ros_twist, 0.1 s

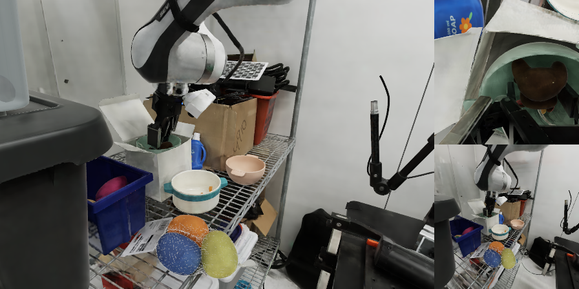R 817 -94 115, 27 0 -96, -35 93 -10, 53. Camera 345 349 372, 50 -79 -36, -83 -55 3

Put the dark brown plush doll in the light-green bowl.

twist: {linear: {x: -0.021, y: 0.001, z: 0.089}, angular: {x: 0.00, y: 0.00, z: 0.00}}
gripper: {position: 0.060}
